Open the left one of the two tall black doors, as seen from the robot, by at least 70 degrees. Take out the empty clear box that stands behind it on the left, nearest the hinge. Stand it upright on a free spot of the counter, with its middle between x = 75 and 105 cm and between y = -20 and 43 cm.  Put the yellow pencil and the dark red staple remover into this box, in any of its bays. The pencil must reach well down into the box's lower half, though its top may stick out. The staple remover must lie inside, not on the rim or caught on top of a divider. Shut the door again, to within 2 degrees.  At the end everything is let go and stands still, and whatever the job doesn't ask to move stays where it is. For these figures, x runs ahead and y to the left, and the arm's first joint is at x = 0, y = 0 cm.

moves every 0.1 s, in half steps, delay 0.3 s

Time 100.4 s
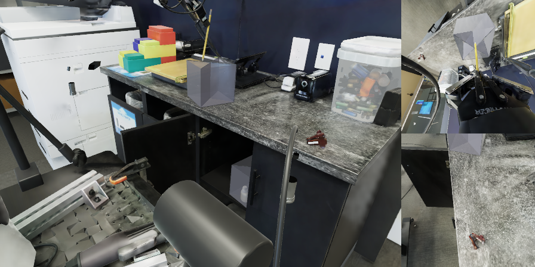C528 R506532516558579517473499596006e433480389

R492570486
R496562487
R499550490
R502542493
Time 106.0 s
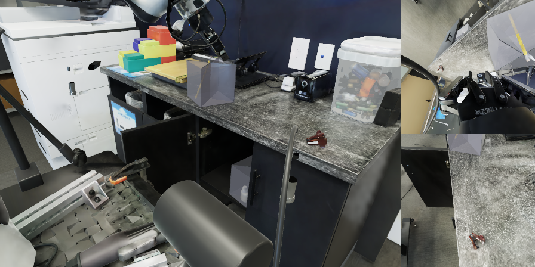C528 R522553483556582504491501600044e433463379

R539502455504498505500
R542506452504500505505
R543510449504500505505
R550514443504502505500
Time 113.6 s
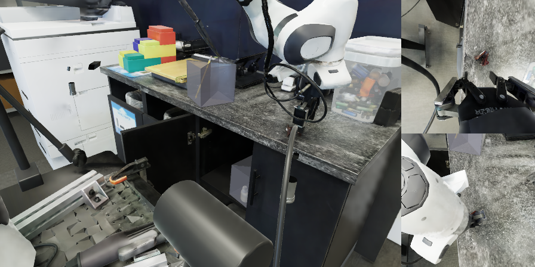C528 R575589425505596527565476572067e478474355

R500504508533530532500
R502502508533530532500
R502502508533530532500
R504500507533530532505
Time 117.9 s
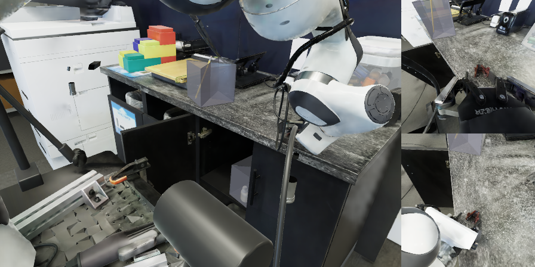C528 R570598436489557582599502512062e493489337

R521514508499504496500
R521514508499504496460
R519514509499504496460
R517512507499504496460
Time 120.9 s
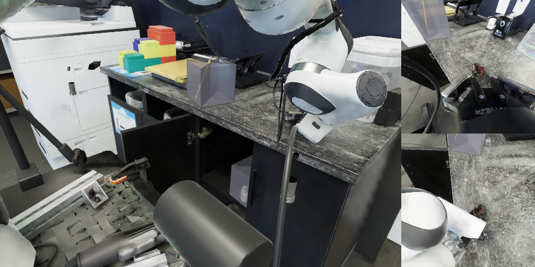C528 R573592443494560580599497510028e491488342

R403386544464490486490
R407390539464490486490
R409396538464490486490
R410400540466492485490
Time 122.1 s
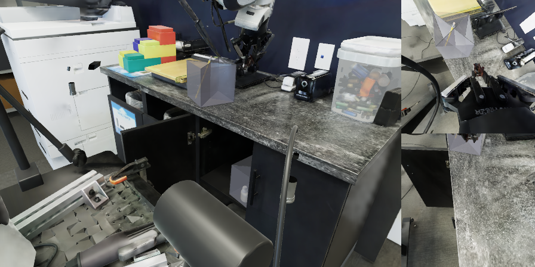C528 R539554479504587549595481526028e460462364

R445480546472494490490
R450490549472494490490
R459496544474494491490
R469500537477496492490
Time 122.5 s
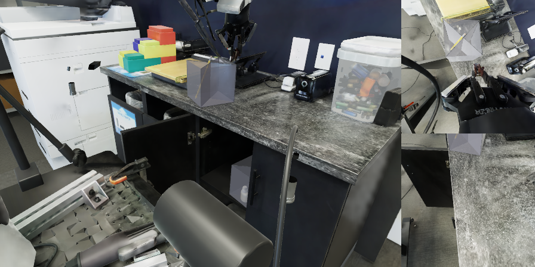C528 R528549488506592539593480532028e454463370

R481500527479498492490
R492498515481500493490
R497496509484500495490
R499494504486500496490
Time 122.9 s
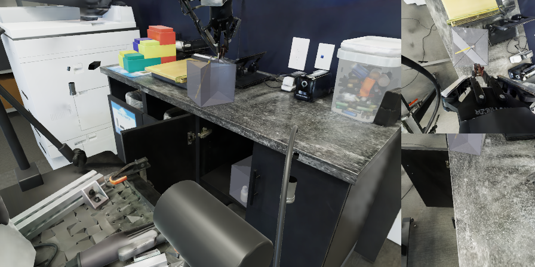C528 R518549497509595530591479537028e450468376

R502492499486500496490
R503492495486500496490
R501492496487500498490
R501492496489500497490
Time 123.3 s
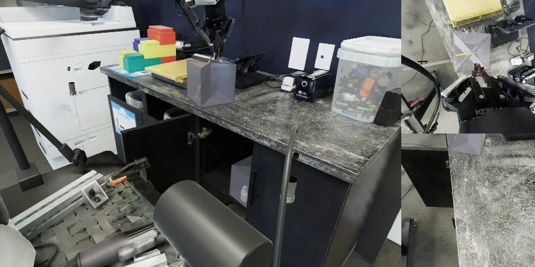C528 R515549502511596526590479539028e449473380

R501492496489500497490
R503492491489500497490
R508492485489500497490
R511492480491502499490
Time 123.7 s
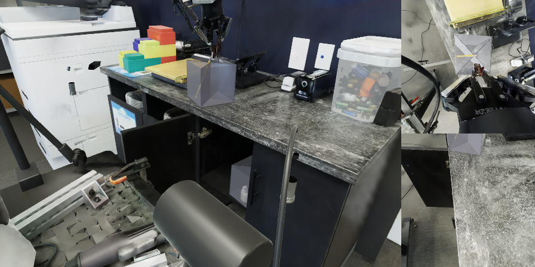C528 R513549504512596524589479540028e448476382

R512492478491502499490
R513492475491502499490
R511492476491502499490
R509492481494502500490
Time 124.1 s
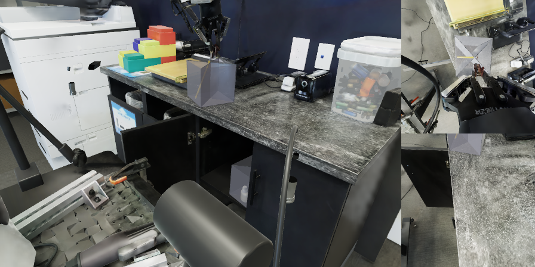C528 R512549505513596523589478541028e448478383

R505494488
R502496493
R501498496
hold
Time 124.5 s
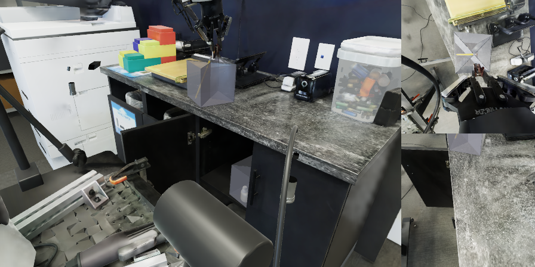C528 R514549503514597520589479541028e448478383

hold
hold
hold
hold
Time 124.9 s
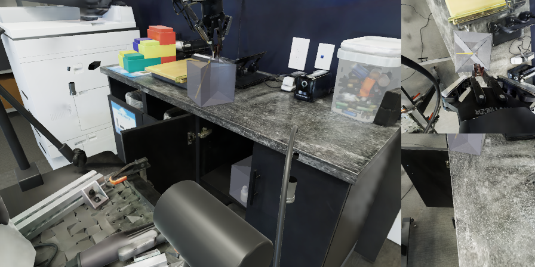C528 R514548503514597519589479540028e448478383

hold
R497524505
R499550509
R500574513
R503586516502502499490
R506570519
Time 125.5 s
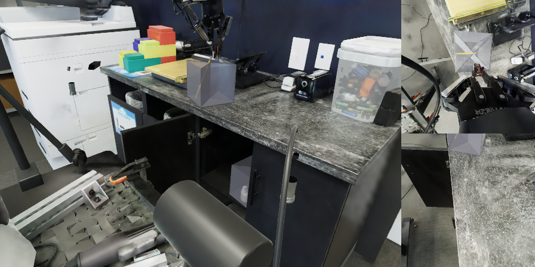C528 R514549503514597519589480541028e449479383

R508558520
R508546520
R508530519
R510530518
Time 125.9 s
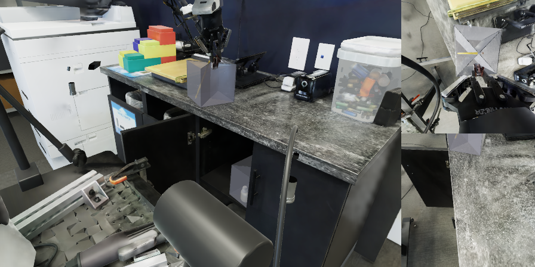C528 R513560503513598517589481541028e449482385

R510532518
R510530518
R510524518
R510522518
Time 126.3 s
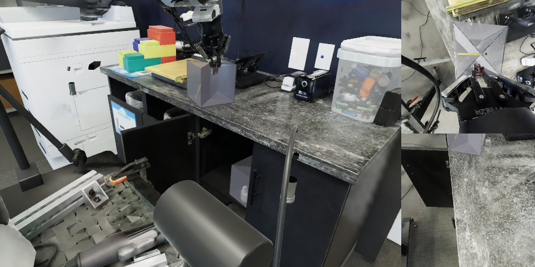C528 R514565503513598517590481540028e449485386

R510520520506502498490
R510520520506502498490
R510522520506500498490
R510520518506500498490
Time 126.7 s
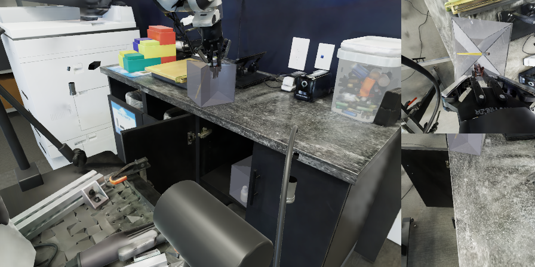C528 R514568503513598517590481540028e450486386

R508516519506500498490
R508510519506500498490
R508506519506500498490
R507504517506500498490
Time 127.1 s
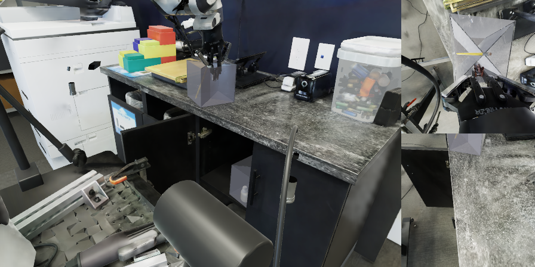C528 R514571503513598517590481540028e450488387

R507504517506500498527
R505504515506500498527
R505504515506500498527
R503504511504500499519
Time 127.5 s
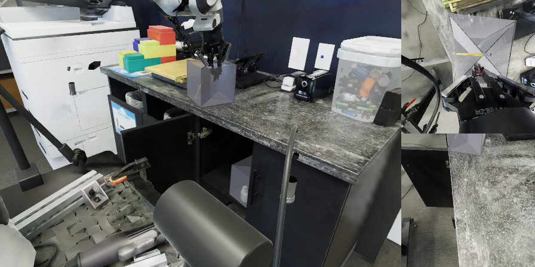C528 R514571504513598517590481540028e450489387

R502502506502500499511
hold
hold
hold
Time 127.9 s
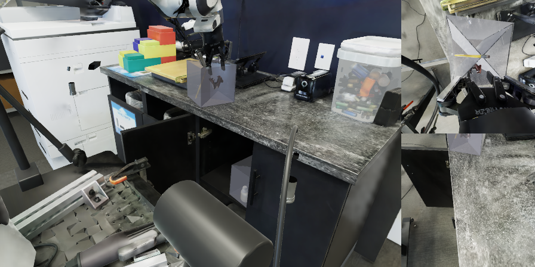C528 R515571505514597519589479540054e450490388

hold
hold
hold
hold
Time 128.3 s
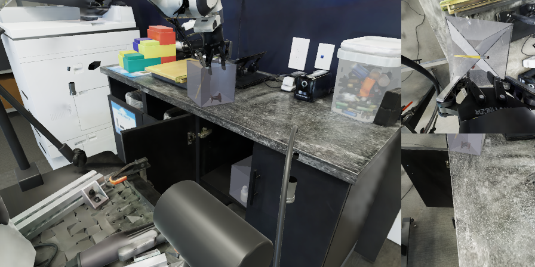C528 R515571506514597519589479540055e451491388

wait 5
R498470499500500500495
R497440497500500500495
R477406486501494504485
R456384472498490507489
R427410453495482512483
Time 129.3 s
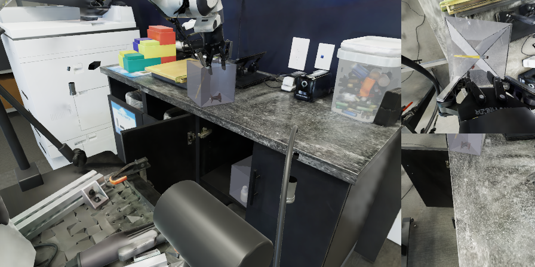C528 R516571506514597520589479539052e450490387

R404448437494476514492
R388484427493472517493
R409502436493476512500
R410508438497476511492
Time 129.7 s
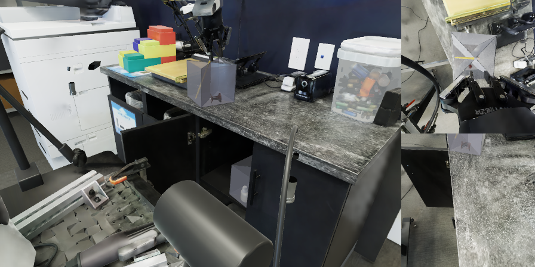C528 R513557506513597523589479541034e449482385

R408508438499474511492
R401508434500472513494
R417500441499476511500
R416502444499476509493
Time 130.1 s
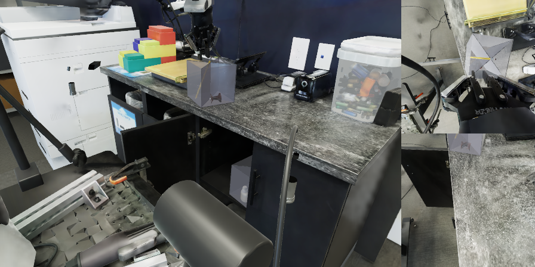C528 R501557500504598521585485550025e446471380

R413506447499476509493
R405514447499474509494
R424510456500478506500
R426520462499478504494
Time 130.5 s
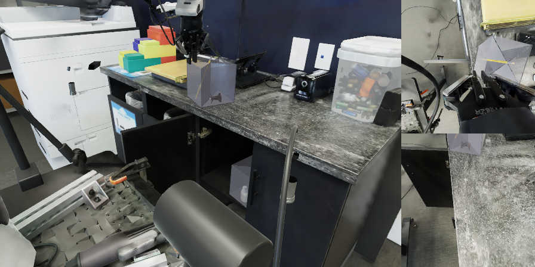C528 R490560495497598520581490558018e443464376

R426530468496478501494
R416542471496478501494
R433532479498482499500
R438540488495484497500
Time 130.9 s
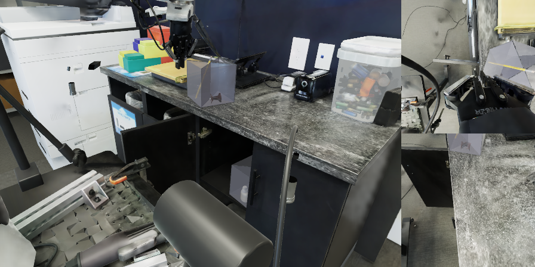C528 R479563491492598519576494565012e441460374

R444546494494484494500
R444560502491484492500
R459552504493486492500
R464562511493486490495
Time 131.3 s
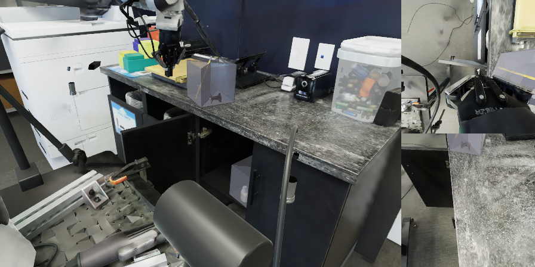C528 R469570489489598515572497570009e439460375

R467568516490488486495
R465576523489490485500
R476560524492492486500
R475564528492492486500
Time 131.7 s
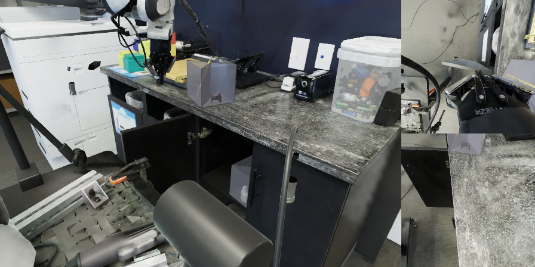C528 R461578489489599511567499574006e436463378

R477568528492492486500
R474576531489492485490
R481560527492494488496
R484568524492492488497
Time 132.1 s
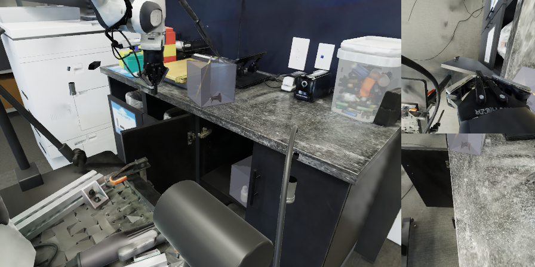C528 R455588490493600506565500576004e434469383

R491574519493490490500
R495586518493490490500
R499568517495492491500
R504574513497490490500
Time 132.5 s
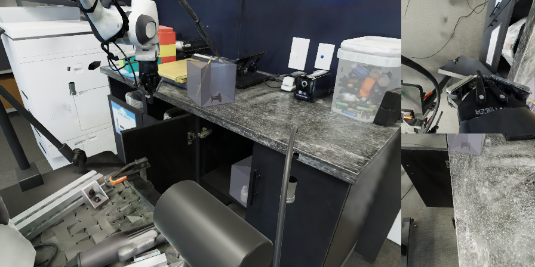C528 R450599493496600503563501578000e432476388

R510578512500488492500
R513588509500484492500
R511566509500486494500
R527546486500480494500
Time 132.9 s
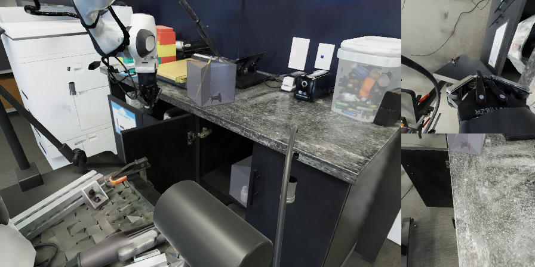C528 R449610493497600500561502580000e431484391

R541524462503474495500
R550508445503472495500
R557500426501468496500
R557490414499464498500
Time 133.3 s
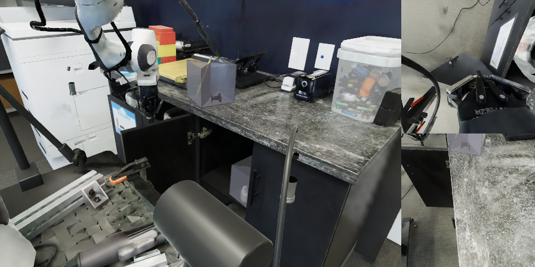C528 R450620492498600499557502582000e432490393

R552482409498462499500
R558486403495456497500
R568488400495452497500
R558488415497456497500
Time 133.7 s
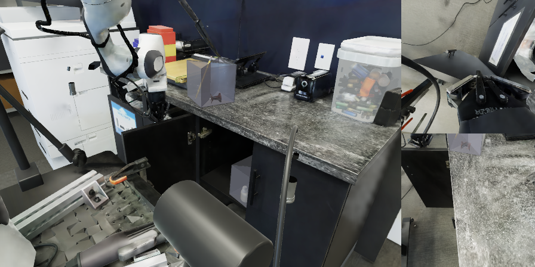C528 R459623486499600501548499588000e436487391

R564488422496452495500
R568488427497446490500
R572488434496442487500
R576488439497440482500
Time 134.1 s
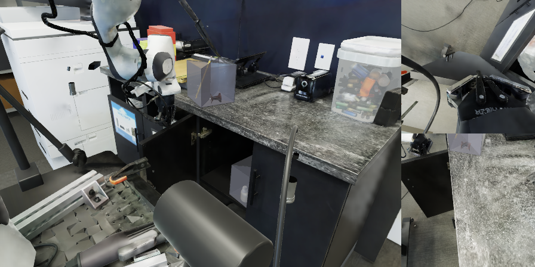C528 R469622475500600500531500595000e441482388

R580486446498442480500
R586484453499442475500
R588484459500444473500
R590484464500444471500
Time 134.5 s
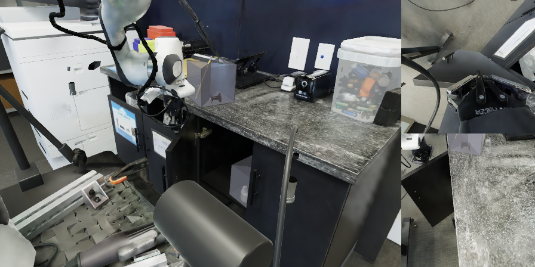C528 R480623468506600501507499600000e446480385

R587482471501444470500
R587482478503446470500
R584484487507446469500
R580486495507446469500
